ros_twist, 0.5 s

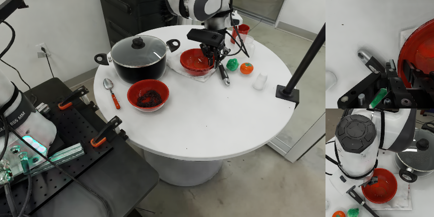R 691 -139 69, 0 -12 -99, -1 99 -12, 21. Camera 60 -468 576, 46 47 -75, 69 -72 -3

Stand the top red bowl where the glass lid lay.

twist: {linear: {x: 0.000, y: 0.000, z: 0.000}, angular: {x: 0.00, y: 0.00, z: 0.00}}
gripper: {position: 0.021}
